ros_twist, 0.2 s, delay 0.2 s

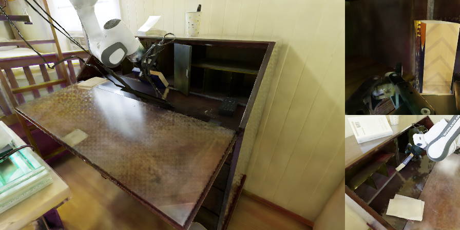R 694 -98 52, 68 0 -73, -73 2 -68, 55. Camera -6 -693 294, 73 50 -47, 56 -83 0

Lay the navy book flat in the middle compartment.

twist: {linear: {x: -0.028, y: 0.001, z: 0.003}, angular: {x: -0.01, y: 0.00, z: 0.02}}
gripper: {position: 0.040}
